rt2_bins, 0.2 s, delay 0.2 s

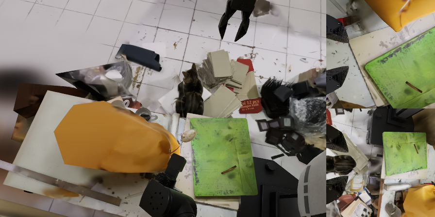R 342 -544 308, 5 48 -87, 99 8 10, 49. L 424 56 92, -35 -8 -93, -90 31 31, 48. Camera 481 103 1050, 7 -38 -92, -98 -19 0

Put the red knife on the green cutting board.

0 128 128 128 128 128 128 118 143 142 123 132 123 141 120
